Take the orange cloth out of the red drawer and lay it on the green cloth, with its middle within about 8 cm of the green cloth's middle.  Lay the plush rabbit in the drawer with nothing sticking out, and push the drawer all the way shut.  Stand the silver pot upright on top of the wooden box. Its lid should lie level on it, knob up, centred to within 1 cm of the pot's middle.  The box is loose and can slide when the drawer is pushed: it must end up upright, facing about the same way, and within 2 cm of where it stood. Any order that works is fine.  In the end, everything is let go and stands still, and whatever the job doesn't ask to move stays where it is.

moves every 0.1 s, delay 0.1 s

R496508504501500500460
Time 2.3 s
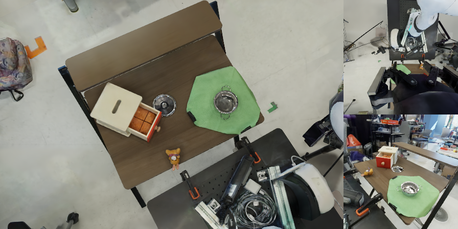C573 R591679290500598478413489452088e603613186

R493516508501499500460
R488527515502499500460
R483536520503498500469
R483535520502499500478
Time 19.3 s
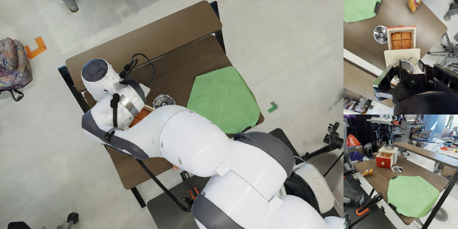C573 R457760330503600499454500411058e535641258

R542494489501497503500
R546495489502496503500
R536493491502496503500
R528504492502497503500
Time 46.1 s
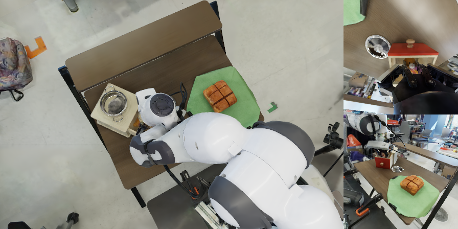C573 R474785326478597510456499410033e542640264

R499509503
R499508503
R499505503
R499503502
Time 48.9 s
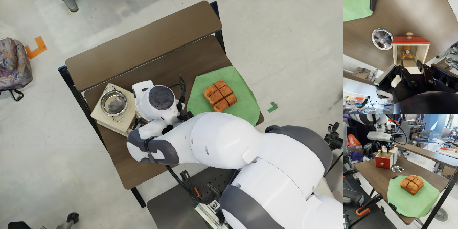C573 R472771328475596512458500409049e546632260

R507495495499502498500
R505494496
R503494497
R502496498
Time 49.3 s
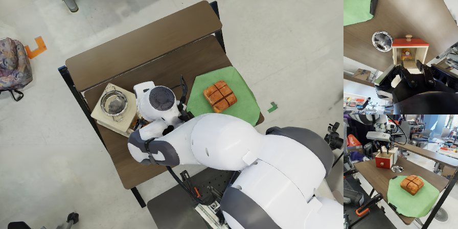C573 R473771327476597511456500410049e546631259

R501498499
hold
R501502501
R500502501
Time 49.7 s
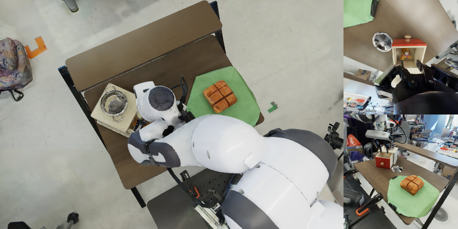C573 R474770326477597511456500410049e547630258

R499502501
R499501501
R499501501
R499501501
R499501501
R499501501
R508501497501500502500
R517501493502500504500
R529500487504500507500
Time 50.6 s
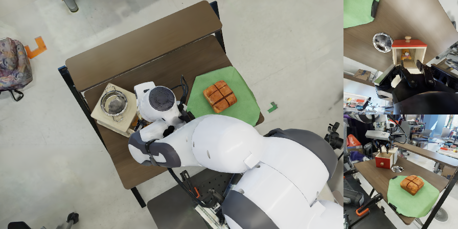C573 R475770326477597511456500410049e548630258

R538496482505499510500
R540493481505499510500
R542500481506499510500
R541508482506499509500
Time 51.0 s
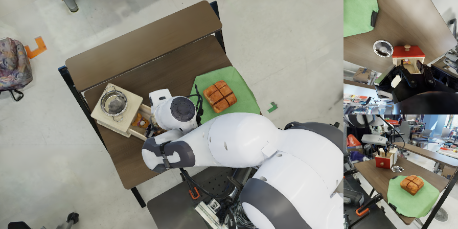C573 R484772322469594514455499411048e556629262

R534512485505499507500
R518524492504499505500
R501534500504499503500
R491532504503499503500
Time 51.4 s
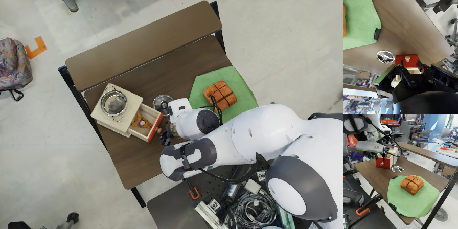C573 R494777317464592516455499411048e565631269

R476526511503499502500
R466519520503499502500
R458511527504499501500
R454506528503500501500
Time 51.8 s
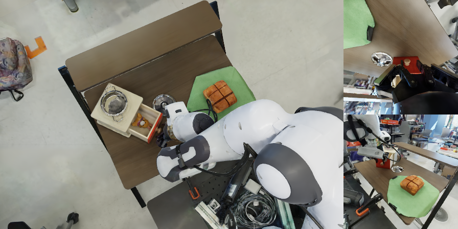C573 R488783319463591517456499410048e561637273

R456505526
R460504524
R468504521
R474506518
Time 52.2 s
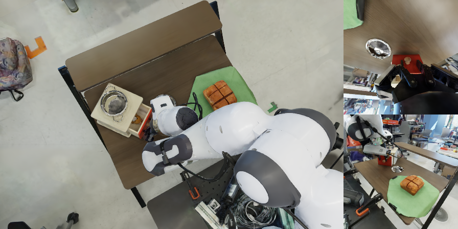C573 R477783324462591518457500410048e554640273

R478506516
R484506513
R486506511
R487505510
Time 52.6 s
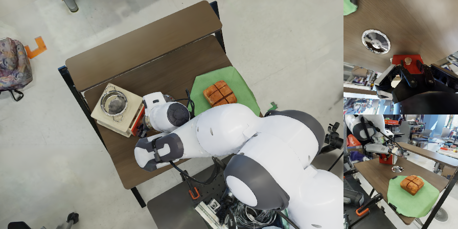C573 R472783327462591518457500410048e550642272

R488505510
R487504509
R487504509
R487504509
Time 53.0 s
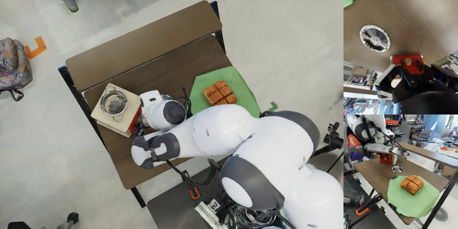C573 R469783328462591518457500410048e548643272

R489504508
R492505507
R494505506
R496505505
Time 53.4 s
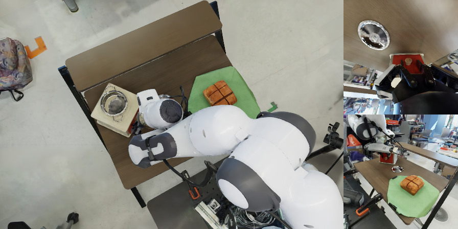C573 R467783329462591518457500410048e546644271

R497504504
R497504504
R497503503
R497502502
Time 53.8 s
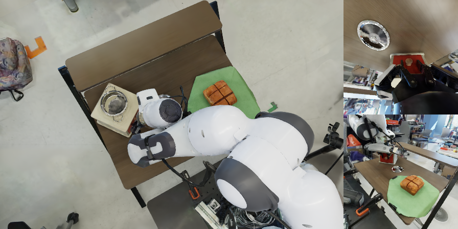C573 R467784330463591518455499411048e546644271

R498501502
R499500502
hold
hold
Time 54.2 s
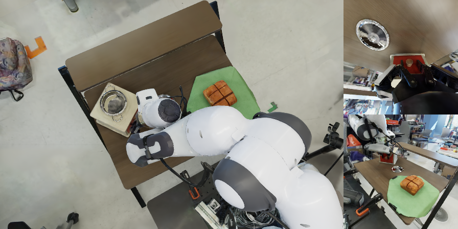C573 R466785330463591518455499411048e545645271

hold
hold
R507493497
R513486493
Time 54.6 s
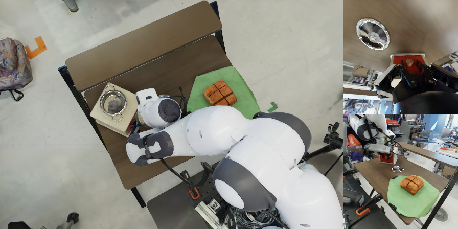C573 R466785331463591518456500410048e546644271

R526474490500500500488
R538463487500500499488
R545469497497499494491
R548479508494499488500
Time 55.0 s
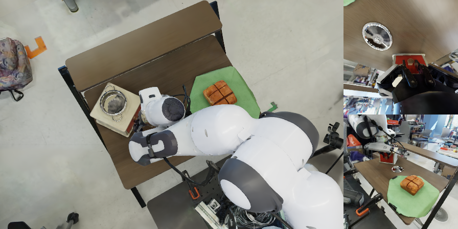C573 R472780331463591518455500411036e548641270

R542490512493499486500
R537500519493499484500
R530507521493500484500
R526511522493501484500
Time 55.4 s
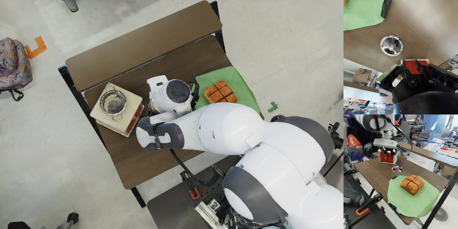C573 R484778337477597510457499410037e548637266

R518511517495502488500
R515514516496502489500
R514516514496502490500
R514515513496502490500
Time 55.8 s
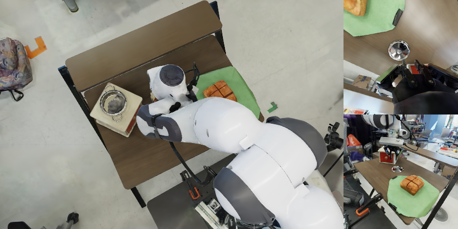C573 R488779342486599506457499410037e545639266

R513514513497502491500
R512512511498502492500
R509509507499502493500
R509508506499502494500
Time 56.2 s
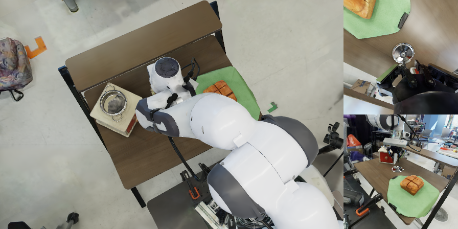C573 R491782346493600502457499410037e543643268

R509508505499502494500
R511508506498502494500
R512508507498502493500
R511508506499502494500
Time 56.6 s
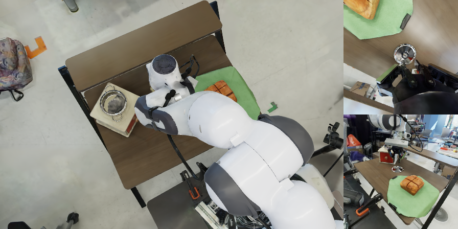C573 R492783347496600500458498409037e542645269

R509507504500502495500
R507506502500502496500
R507505500500502496500
R507504500500502497500
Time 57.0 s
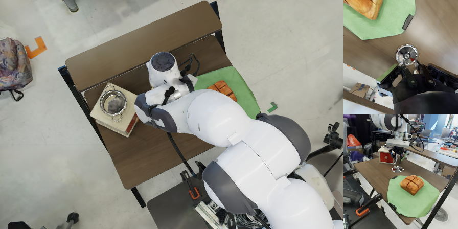C573 R492784349497600500458499409037e542646270

R507503499500502497500
R506503499500502497500
R504502499
R502501500
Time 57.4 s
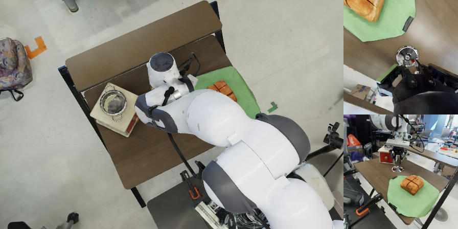C573 R494785349500600500456500410037e542646270

hold
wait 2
R500509500
R500516500
R500517500
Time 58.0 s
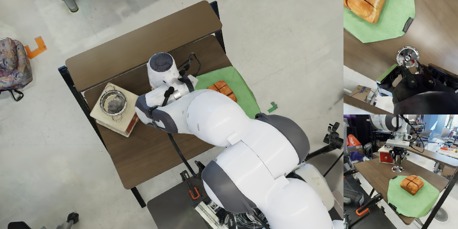C573 R494786348501600500456500410037e541647270

R499518502
R498516503
R497512504
R496511504502500502500
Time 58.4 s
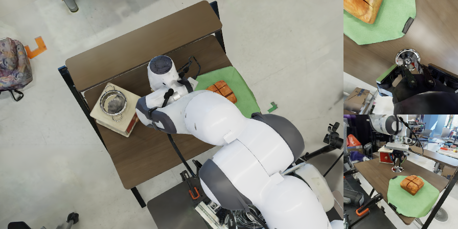C573 R495791348502600498456499410037e540650271

R496510505502500503500
R496509505502500503500
R496510504502500503500
R496510504502501503500
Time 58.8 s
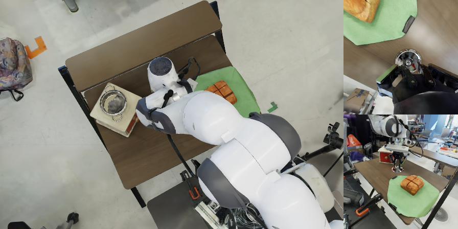C573 R495794348503600498456499410037e540652272

R496510504502501503500
R495508504502501503500
R495505504502500503500
R495503504502500503500
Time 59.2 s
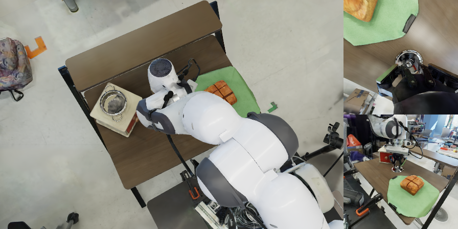C573 R495796348503600498456500410037e539653272

R495501504502500503500
R495501503502500503500
R496501503502500503500
R497502502501500503500
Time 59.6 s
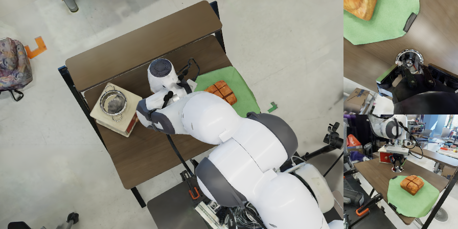C573 R495796349502600500456501410037e539654273

R498502500
R499501498
hold
R500499498
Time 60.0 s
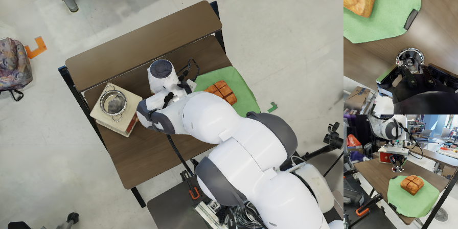C573 R494796349501600500456501410037e539654273

R501499498
R501499498
R501498498
R501498498
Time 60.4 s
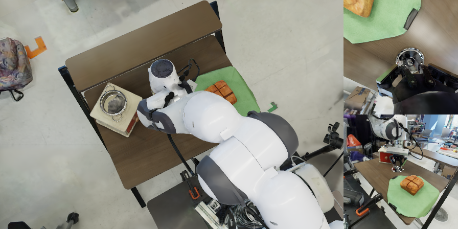C573 R494797349500600500456500410037e540654273

R501498498
R501498498
R501498498500500500463
R501498498500500500463
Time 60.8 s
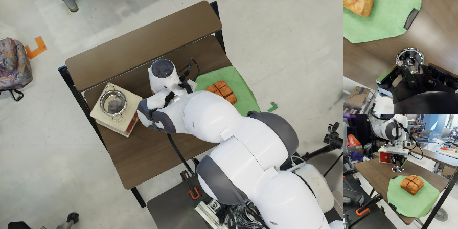C573 R494796349500600500456500410035e540654273

R501498499500500500465
R501499500500500500475
R500499501500500500483
R500499501500500500483
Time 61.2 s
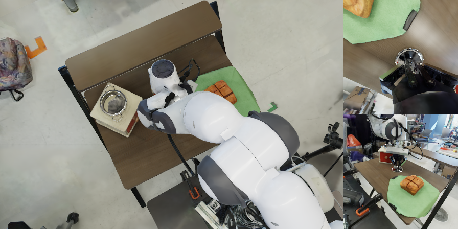C573 R494796349500600500456500410017e540652273

R500489501500500500483
R499479501
R498460500
R498445498
R498430495
R497421493
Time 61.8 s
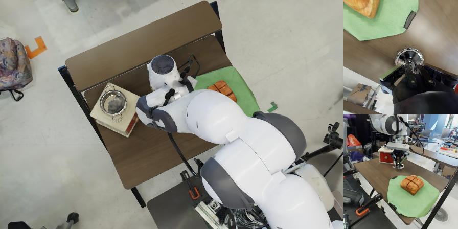C573 R492784350497600501456500410017e542646270

R493418491499500497490
R489419489499500496490
R478427487499501495490
R468434487500502495490
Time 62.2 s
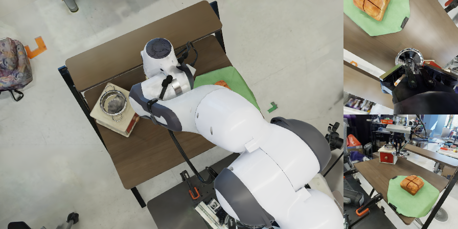C573 R488763349496600500457498410017e546636264

R461453490500502495490
R458469493500502495490
R458482496500502494490
R470493500501502494490
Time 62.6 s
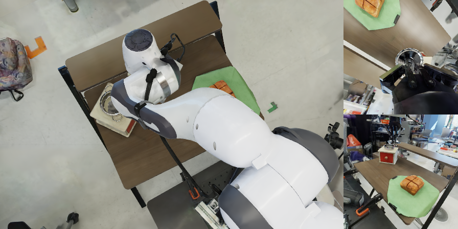C573 R474746343495600499458497409017e545632259

R467501503501503495490
R463507503501503495490
R457509502501503495490
R463509503501502495490
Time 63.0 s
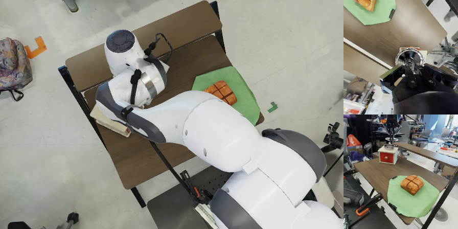C573 R464745341496600499458497409017e541635258

R465510503501502495490
R470511504501502495490
R473510505501503495490
R476509505501503495490
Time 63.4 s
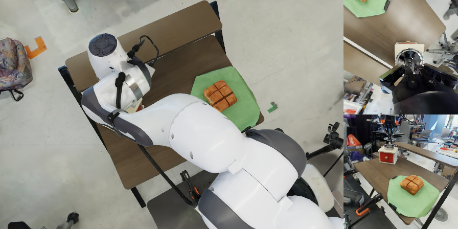C573 R455747340496600499458497409017e537640260

R479508505502502495490
R484507505502502495490
R487506505502502495490
R488506504501503495490
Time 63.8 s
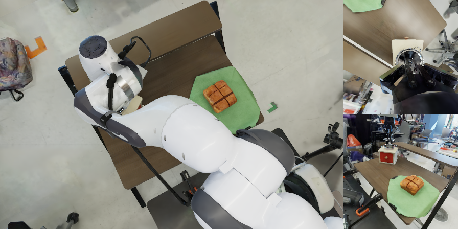C573 R450748340496600499458497409017e534644261

R489506504501503495490
R488506504501502495490
R488506503502502496490
R490506503502502496490
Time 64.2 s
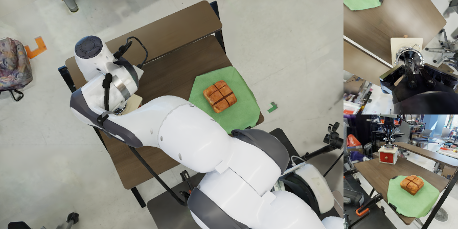C573 R447749340496600498458497409017e533646261

R493505503502502496490
R495504504502503495490
R496503504502503495490
R497503504502503495490
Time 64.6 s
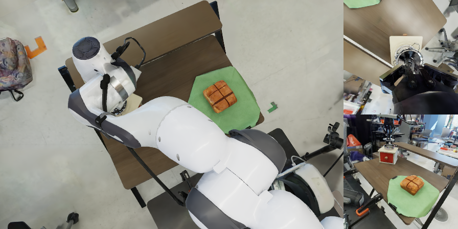C573 R446750340496600499458497409017e532648261

R498503504501502495490
R497502504501502497490
R496500504
R497499504
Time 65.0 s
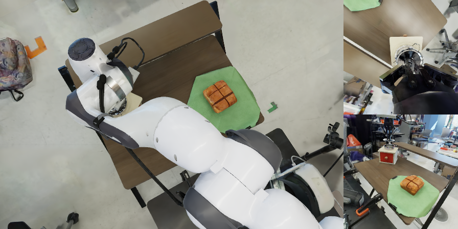C573 R446751340500600499456499410017e531650262

R499498503
R501497502
R502498501
R502499500
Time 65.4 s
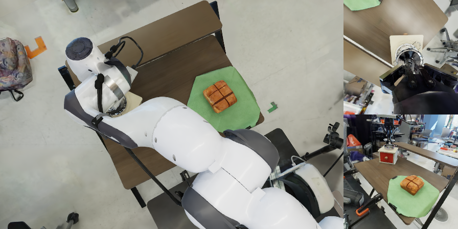C573 R445750341500600500456500410017e530651262

R502500499
R501500498
R501500498
R501500498
R502500498
R502500499
R502500499
R501500498
hold
R502506498
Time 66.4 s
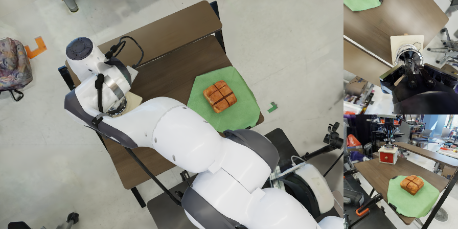C573 R446751341500600500455500410017e530651262

R504514498
R505519499
R504520501
R501517502
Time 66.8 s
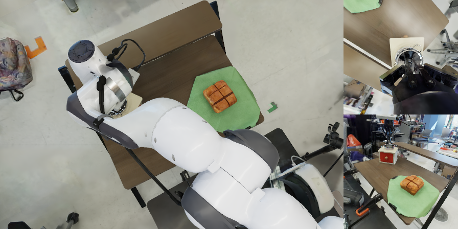C573 R448755339502600498455500411017e530651262

R499515503
R497513504
R496510505
R495510505502499502490
